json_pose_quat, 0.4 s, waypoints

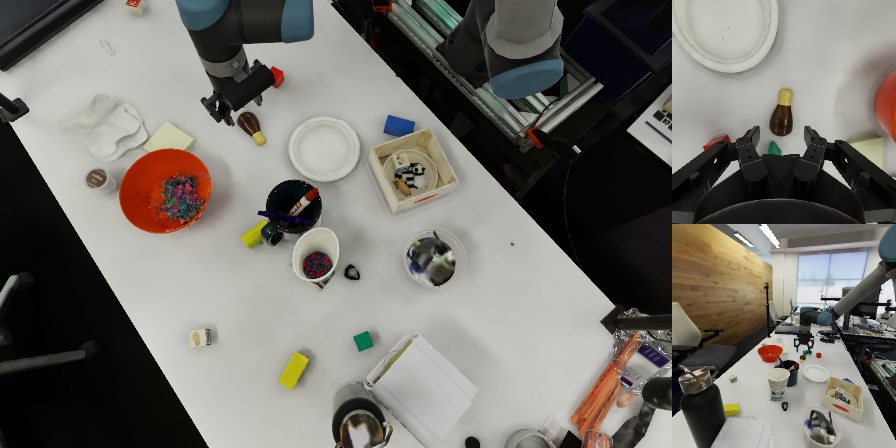R 510 -182 57, 1 0 -100, 100 8 1, 63. Camera 646 306 806, -18 -22 -96, -79 61 0
{"arm": {"position": [0.510, -0.182, 0.057], "rotation": [0.004, 0.678, 0.735, 0.001], "gripper": 0.063}}

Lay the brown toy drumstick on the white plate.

{"arm": {"position": [0.509, -0.181, 0.022], "rotation": [0.003, 0.682, 0.731, 0.001]}}
